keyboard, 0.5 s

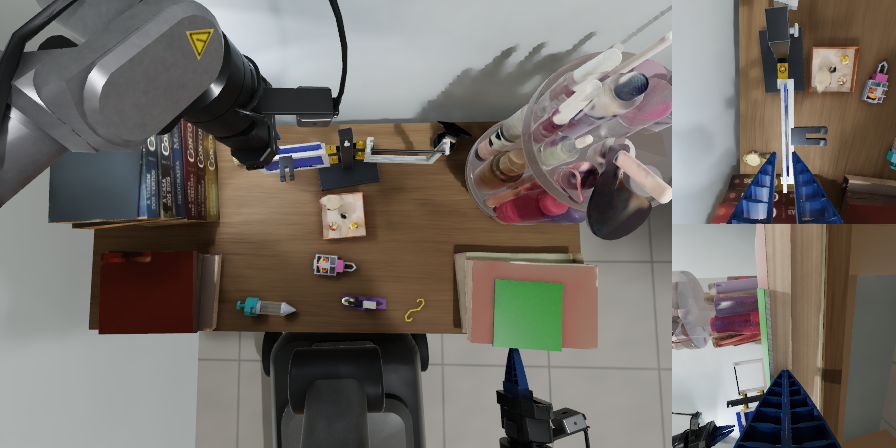R 314 652 -201, 5 22 97, -3 98 -22, 0. L -121 486 164, 15 99 2, 10 1 -99, 15. Camera 700, -5 100 7, 100 5 0

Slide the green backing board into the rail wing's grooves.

R> w7 L> x1
